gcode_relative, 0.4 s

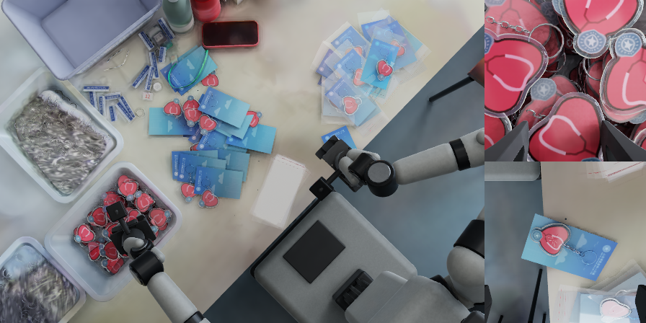R 307 -183 178, 0 -1 -100, 100 0 0, 89. L 594 304 86, 46 -19 -87, -35 -94 1, 45. Camera 424 63 1536, 5 -6 -100, -71 -70 0

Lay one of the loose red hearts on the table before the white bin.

T1 G91 G1 X0.0 Y0.0 Z0.0 A0.0 B0.0 C0.0 S89.9
T2 G91 G1 X-16.8 Y-0.4 Z37.2 A0.0 B-0.1 C-0.1 S37.8
